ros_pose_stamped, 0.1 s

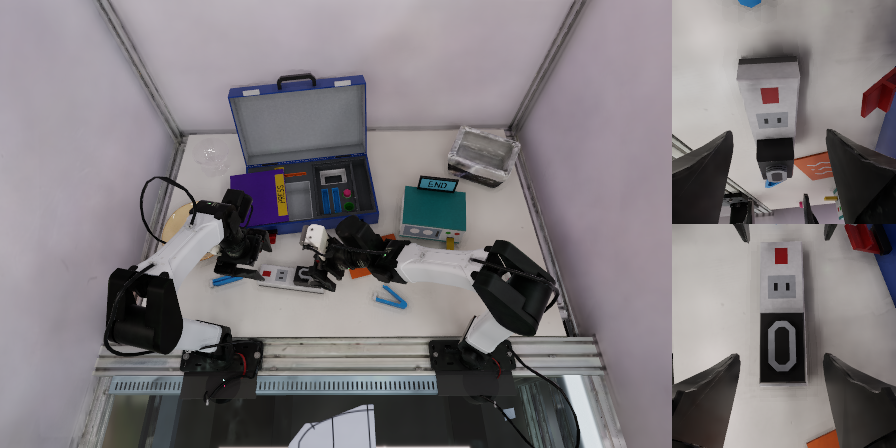R 191 75 107, 13 85 -50, 99 -15 0, 65. L 215 215 82, 3 -5 -100, 98 -17 4, 73. Camera -179 -3 962, 50 3 -86, 0 -100 -3
right_pose: {position: {x: 0.1906, y: 0.0750, z: 0.1071}, orientation: {x: -0.658, y: -0.564, z: -0.378, w: 0.326}}
right_gripper: {position: 0.0652}
left_pose: {position: {x: 0.2154, y: 0.2148, z: 0.0821}, orientation: {x: 0.764, y: 0.644, z: -0.006, w: 0.030}}
left_gripper: {position: 0.0732}

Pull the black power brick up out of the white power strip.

right_pose: {position: {x: 0.1908, y: 0.0749, z: 0.1071}, orientation: {x: -0.658, y: -0.564, z: -0.378, w: 0.326}}
right_gripper: {position: 0.0664}
left_pose: {position: {x: 0.2103, y: 0.2210, z: 0.0830}, orientation: {x: 0.758, y: 0.652, z: -0.005, w: -0.003}}
left_gripper: {position: 0.0734}
